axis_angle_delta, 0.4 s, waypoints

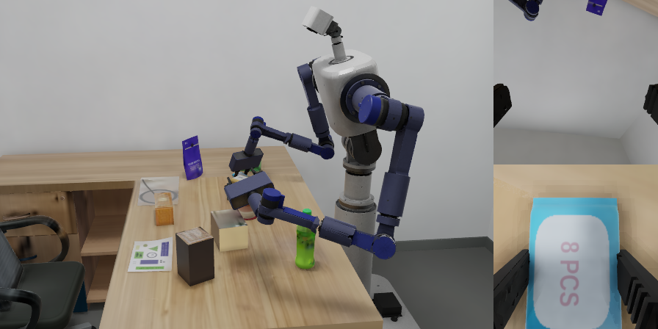R 336 -520 20, 20 -46 -87, -92 -40 0, 47. L 400 142 274, 16 -98 10, 94 12 -31, 81. Camera 562 1773 913, -10 -93 -34, -99 11 0

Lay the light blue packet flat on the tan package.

right position: 0.2 1.5 2.5; rotation: 0.96 -0.29 -0.01 0.2; gripper: 4.3
left position: 0.0 0.0 0.0; rotation: 0.80 0.57 0.19 0.1; gripper: 8.2
